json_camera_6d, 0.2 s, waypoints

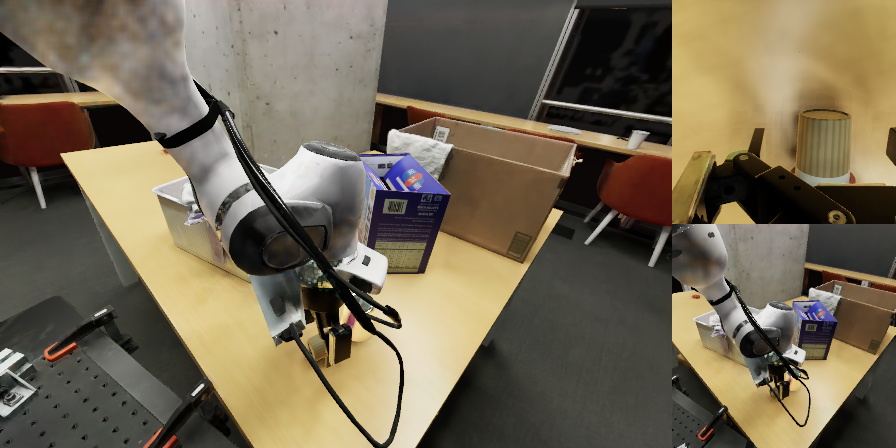R -30 208 506, -8 85 52, -47 -49 74, 88. Camera 475, 7 -85 -52
{"arm": {"position": [-0.030, 0.208, 0.506], "rotation": [-0.881, 0.182, -0.437, -0.467, -0.491, 0.735], "gripper": 0.088}}

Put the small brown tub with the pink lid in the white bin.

{"arm": {"position": [-0.022, 0.218, 0.520], "rotation": [-0.890, 0.186, -0.417, -0.452, -0.492, 0.744], "gripper": 0.088}}
